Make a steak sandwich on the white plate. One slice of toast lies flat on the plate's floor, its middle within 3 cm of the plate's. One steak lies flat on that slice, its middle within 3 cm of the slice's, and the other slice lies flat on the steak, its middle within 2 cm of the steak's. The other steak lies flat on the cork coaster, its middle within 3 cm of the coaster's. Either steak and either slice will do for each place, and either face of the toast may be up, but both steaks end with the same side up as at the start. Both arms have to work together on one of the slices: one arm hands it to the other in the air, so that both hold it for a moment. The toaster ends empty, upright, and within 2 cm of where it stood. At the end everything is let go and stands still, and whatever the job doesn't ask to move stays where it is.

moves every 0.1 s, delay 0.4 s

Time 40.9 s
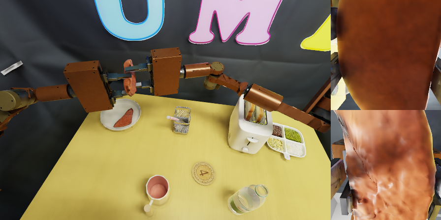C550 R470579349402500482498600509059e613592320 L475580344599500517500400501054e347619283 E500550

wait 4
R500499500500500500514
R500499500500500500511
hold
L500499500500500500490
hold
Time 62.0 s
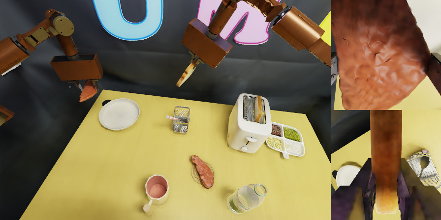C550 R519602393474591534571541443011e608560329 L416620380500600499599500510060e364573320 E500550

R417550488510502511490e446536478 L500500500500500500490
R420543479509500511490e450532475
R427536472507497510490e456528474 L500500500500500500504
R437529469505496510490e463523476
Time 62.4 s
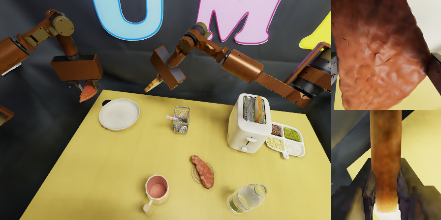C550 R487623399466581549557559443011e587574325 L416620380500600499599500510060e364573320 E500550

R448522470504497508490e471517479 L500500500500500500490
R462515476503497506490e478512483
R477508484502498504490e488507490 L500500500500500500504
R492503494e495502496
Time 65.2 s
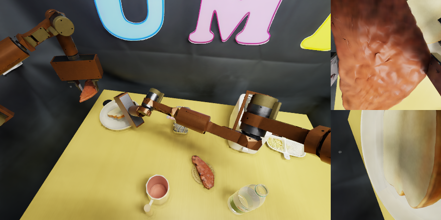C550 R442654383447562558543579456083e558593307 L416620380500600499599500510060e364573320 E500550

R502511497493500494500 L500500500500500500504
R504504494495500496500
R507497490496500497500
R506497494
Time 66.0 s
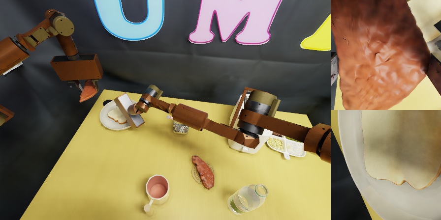C550 R445658379452572551550570448083e555590308 L416620380500600499599500510060e364573320 E500550

R517447500499499498500
R529452498498498496500
R538457498498497495500
R542460497497496495500 L500499500500500500490
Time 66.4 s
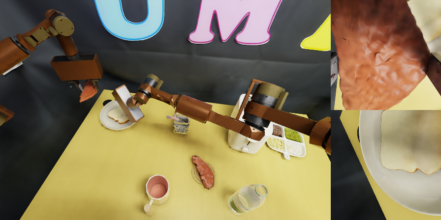C550 R446644378453572550550569448083e560586312 L416620380500600499599500510060e364573320 E500550

R544461498497496495500 L500500500500500500504
R543461498497497495500
R535468498497498496500
R528474499498498497500
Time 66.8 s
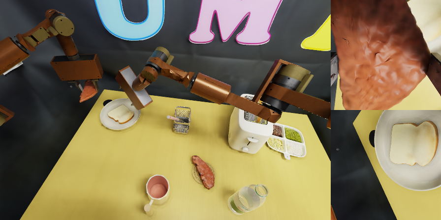C550 R458624377455577546556564448083e571578320 L417620380500600499599500510060e364573320 E500550

R515487499
R505496501
hold
hold
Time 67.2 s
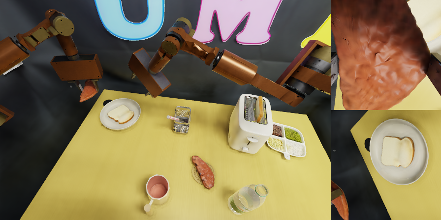C550 R475609375459582540563557447083e584570326 L417620380500600499599500510060e365573320 E500550

hold
R509502502500499498500e507498501
R534507509501496493500e524491505
R568513516501493487500e547482508
R602516519499491481500e568472507
R628517515497490478500e583465501
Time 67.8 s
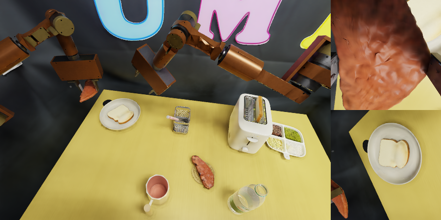C550 R477608376459582540564557448083e588568327 L416620380500600499599500510060e364573320 E500550

R645515505493490479500e592461492
R652513490488491480500e595461481
R648510475486493484500e591463471
R633507463484494489500e583468463
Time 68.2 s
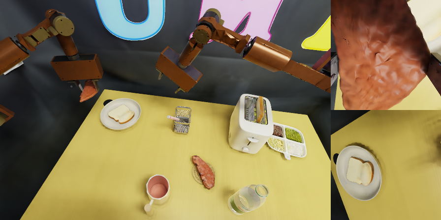C549 R515614383477591534583537458083e611557328 L415619382500600499600500510060e363573322 E500550

R611503459484496493500e568474462 L501500500500500500490
R580500463488498496500e550481467 L500500500500500500504
R546500475493499499500e530490479
R517500490497499500500e512496491
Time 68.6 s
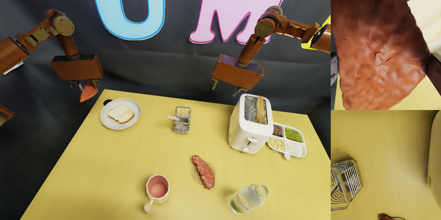C549 R575620373497599513594507466083e646543320 L415619382500600499600500510060e363573322 E500550

R503499499
R499499500
hold
hold
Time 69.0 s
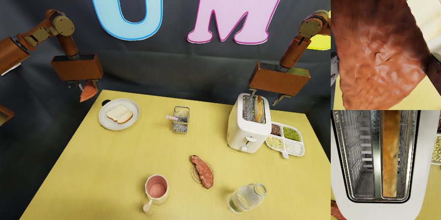C550 R599621362501600500595500469083e664538310 L417620380500600499600500510059e364573320 E500550

hold
L515522505500499500500e513512501
L547573513500495499500e543538500
L569613509500493499500e566558494
L558598497499495500500e556551490
L527545494e527523494
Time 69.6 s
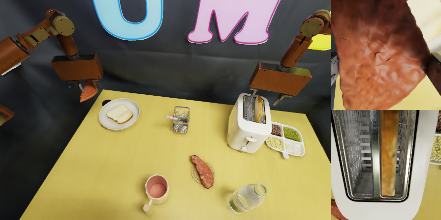C550 R599621362500600500595500469083e664538310 L417621381500600500599500510059e367576320 E500550

L506510498
hold
hold
hold
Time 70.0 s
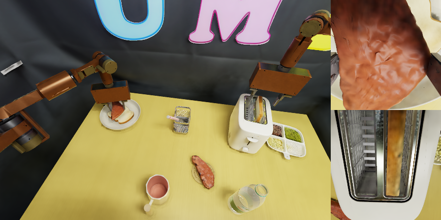C550 R600621361500600500595500469083e664538309 L441657383501600499598500517059e386592319 E500550

R501505501500501500460 L500504499
R502510501500501500460 L500509498
R501513500500501500477 L500512499
R500514500500500500493 L500513499
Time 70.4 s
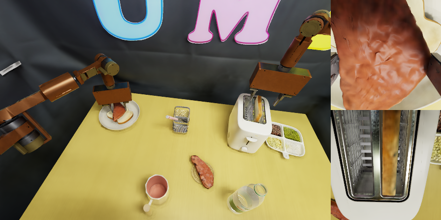C550 R599621361500600500595500469083e664538310 L440657383501600499598499518059e387593318 E500550

R500510500 L500510499
R501510500 L500510500
R500513500 L500512500
R500511500 L500510499
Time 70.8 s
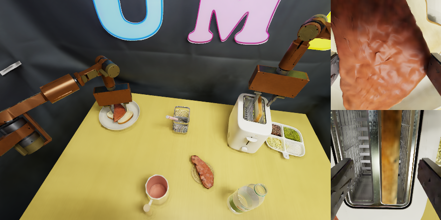C550 R599624362500600500595500468044e664539310 L440660383501600500598499518059e387594318 E500550

R500505500 L500505499
R500502500 L500503500
R499502500500500500464 L500502500500500501516
R499502500500500500464 L500501500500500501516
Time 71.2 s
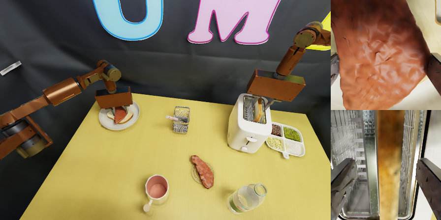C550 R600629362500600500595500468042e664541310 L440665383501600500598499518059e387596317 E500550

R500501500500500500483 L500500500500500500506
hold
R500486500 L499486500
R500472500 L500472500
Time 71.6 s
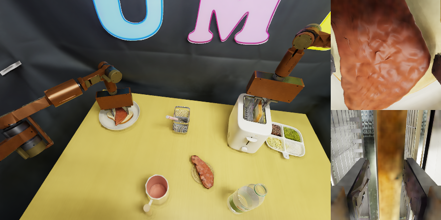C550 R600630362500600500595500468009e664541310 L440666383500600500598500518075e388596317 E500550

R499457501 L500458501504501496500
R499448501 L501449501507501492500
R492446501501499503500 L492447501508500491480
R486448501501499506500 L486449501508500490480
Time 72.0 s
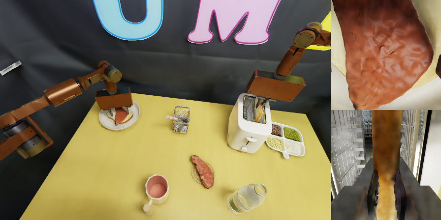C550 R599625362500600500595500468008e664539310 L439661383500600499598501518075e385595317 E500550

R473455500501498511500 L472456501508500490493
R462461501502497515500 L462462501508500491500
R466470501502497514500 L464471500508500491500
R472476500502497511500 L471477500508500491500
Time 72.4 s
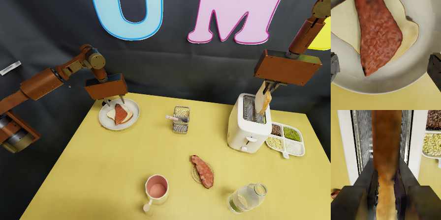C550 R597606362497600501595503469008e664533309 L439642383511599509598488516060e375592317 E500550

R486488500501499505500 L484489500505500495500
R496496500 L494497500
hold
hold
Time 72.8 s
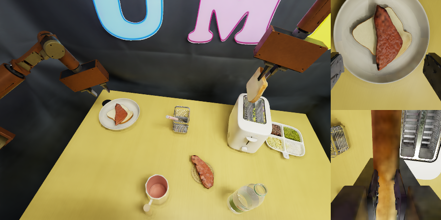C550 R583590361477597502594522473008e664530308 L424625384526594522595470513056e356591311 E500550

hold
L510498498499502497500e504502501
L535490492497507487500e511509501
L564477484495512473500e520518501
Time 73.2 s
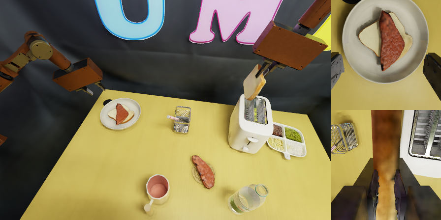C549 R580588362476597502593524473008e663529308 L422624385527593524594469513056e352591310 E500550

L582460478493515462500e528525500
L586442475493516455500e534529498
L576426476494515450500e537531496
L557419481495511450500e537531493
L534423488495507455500e534528491
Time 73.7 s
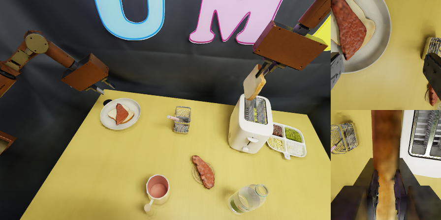C550 R582589361476597502593524473008e664530308 L447614378561578511579438501056e360598309 E500550

L515439494496504464500e528521492
L505463499497502478500e517513495
L501486500499501492500e507504498
L500497500
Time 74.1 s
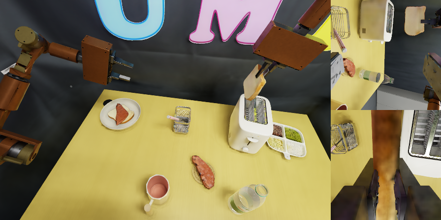C550 R582589361476597502593524473008e664530308 L470585370596527494527404497056e372608307 E500550

hold
hold
hold
R491502500500498503500e498504502
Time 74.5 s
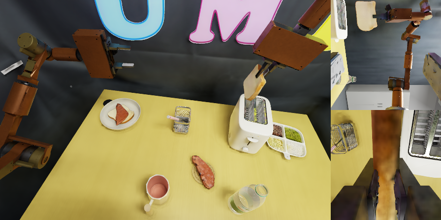C550 R582589361476597502593524473008e664530308 L472572370600500491500400500056e379613305 E500550

R464505500501492509500e491513509
R431508499502486517500e482526518
R403508495503483525500e474540523
R387503490503482533500e469554524
R382494486502484538500e465567521
R390484488502489541500e464576514
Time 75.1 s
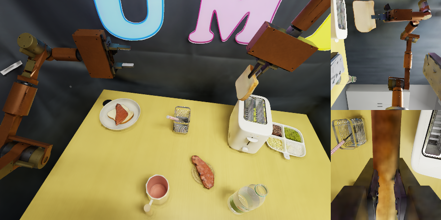C550 R572590361467594502592533481008e661535311 L472572370600500491500400500056e379613305 E500550

R407475495502496543500e466581504
R431470506500503541500e470580494
R456473516498509536500e473574486
R477478523498512529500e479563482
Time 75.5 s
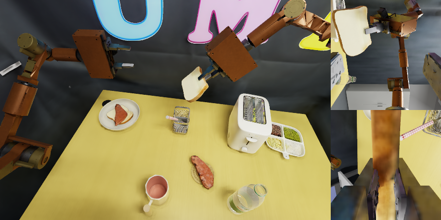C550 R524588358426566493566575504008e648557319 L472572370600500491500400500056e379613305 E500550

R492487523498511521500e484547483
R499494516498507512500e490528488
R501499506499503504500e496511495
hold
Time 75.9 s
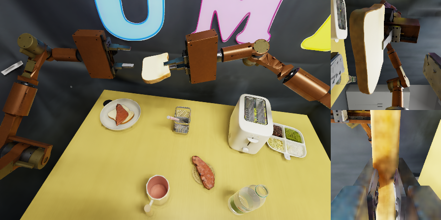C550 R497574363401511502511599503008e636589316 L472572370600500491500400500056e379613305 E500550

hold
hold
hold
L513500499e507501501
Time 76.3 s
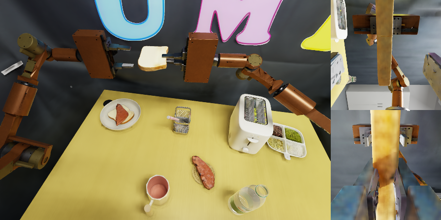C550 R497572367400501508501600501008e633599313 L472572370600500491500400500056e379614305 E500550

L536498497e520501503
L541497496e523500504
L523497497e513500502
L506500499
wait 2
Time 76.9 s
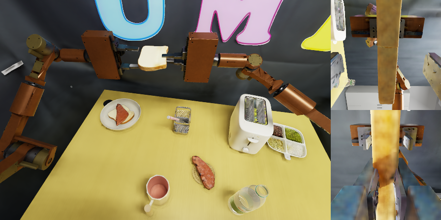C549 R496572368400500508501600501008e631598313 L479572370600500491500400500056e381613307 E500550

hold
hold
L500499500500500500460
L500500500500500500460
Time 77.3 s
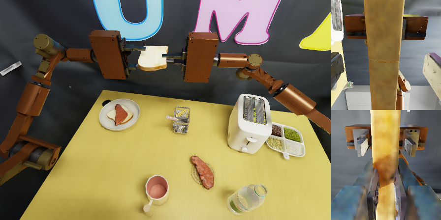C550 R497572367400500508501600501008e633599313 L485572369600500491500400500056e386614306 E500550

L500500500500500500469
L500499500500500500485
hold
hold
hold
